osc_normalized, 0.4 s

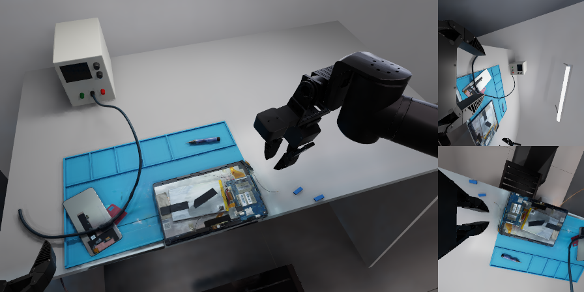R 565 -184 66, 9 21 -97, 95 28 15, 25. L 475 328 149, 92 -27 -27, -29 -96 -2, 94. Camera 153 81 659, 63 -19 -76, -29 -96 0

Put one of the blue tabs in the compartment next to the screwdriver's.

[-0.300, -0.240, -0.205, -0.296, 0.106, 0.148, 0.44, 0.000, 0.000, 0.000, 0.000, 0.000, 0.000, -1.00]
